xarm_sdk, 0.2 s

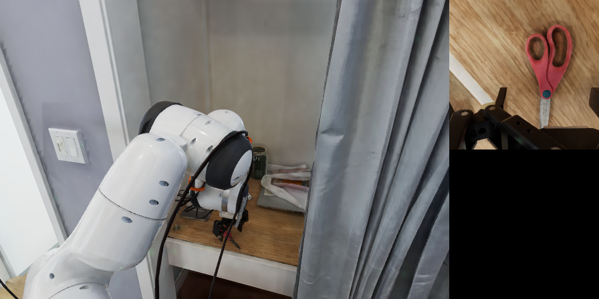R 588 113 17, 3 9 -100, 94 -35 0, 88. Camera -72 -339 771, 74 52 -43, 57 -82 -2
arm.set_servo_cartesian([588.4, 112.7, 16.9, -180.0, -5.3, 69.6])
arm.set_gripper_position(850)

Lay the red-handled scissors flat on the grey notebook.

arm.set_servo_cartesian([589.7, 113.4, 12.2, -180.0, -5.2, 68.8])
arm.set_gripper_position(812)
